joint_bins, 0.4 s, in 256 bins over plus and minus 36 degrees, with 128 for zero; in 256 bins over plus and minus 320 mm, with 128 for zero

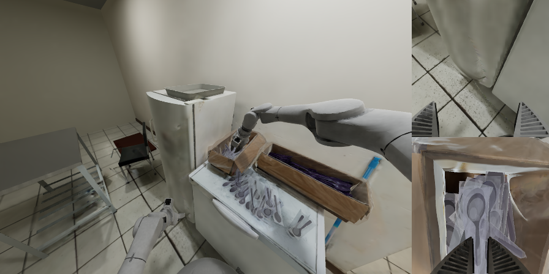R joints 43 -27 -118 -49 -2 26 47, 742 -192 134, 33 10 -94, 58 76 29, 21. L joints 68 -1 0 -103 1 55 0, 445 224 -177, 50 0 -87, 0 -100 0, 119. Base. Camera 58 25 663, 86 -1 -52, 0 -100 1

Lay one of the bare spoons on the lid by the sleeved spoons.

129 126 128 126 128 126 127 51 128 128 128 128 128 128 128 253 128 128 128
